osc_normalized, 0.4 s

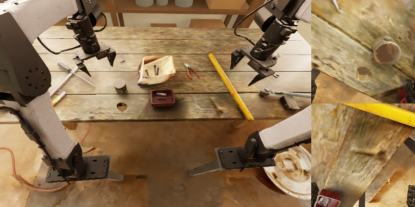R 270 -310 177, -4 7 -100, -92 -40 1, 93. L 346 239 155, -5 -1 -100, 55 -84 -2, 94. Camera -70 56 560, 51 -6 -86, -7 -100 3

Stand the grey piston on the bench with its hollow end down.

[0.000, 0.000, 0.000, 0.000, 0.000, 0.000, -1.00, 0.003, 0.003, -0.003, 0.011, -0.003, 0.003, -0.99]
